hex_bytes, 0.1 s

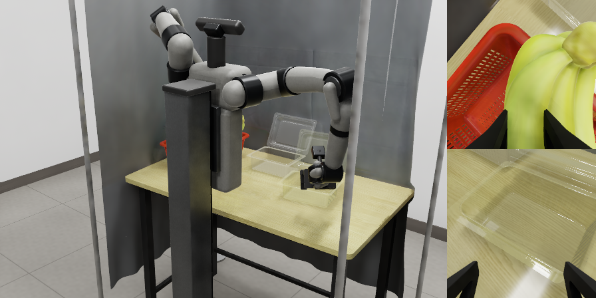R 315 708 1609, -4 51 86, 100 0 4, 70. L 13 617 2076, 40 88 25, 14 21 -97, 27. Base. Camera 823, 0 34 94, 100 0 0

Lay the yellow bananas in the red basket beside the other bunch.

80080080080580780037A78572E80580F7FF7B8C6C800800800
